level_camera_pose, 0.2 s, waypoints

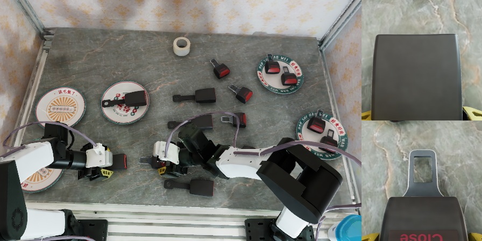R -41 819 208, -76 65 5, 7 0 100, 53. L -214 822 200, 69 72 9, 13 0 -99, 49. Camera 839, 2 92 40, 100 -2 0
R490705302424565505507500600053 L447705300569572509513500401049

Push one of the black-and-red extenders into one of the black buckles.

R486701302425566491489501599012 L447705300569572509513500401006
